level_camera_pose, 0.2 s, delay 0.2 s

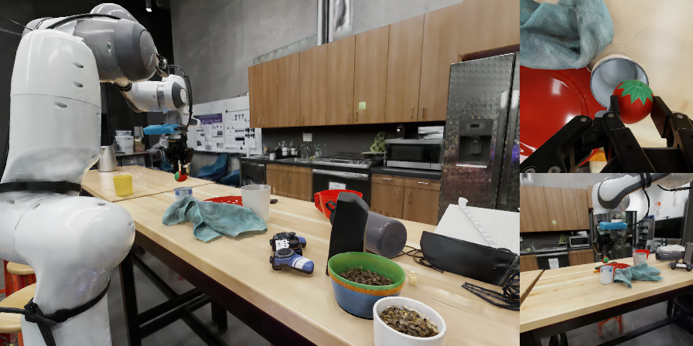R -308 134 991, -1 100 -1, -87 0 50, 36. Camera 295, -1 15 99, 100 4 0
R423533498499600499413500550036

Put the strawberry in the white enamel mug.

R423533496500600499414500551000
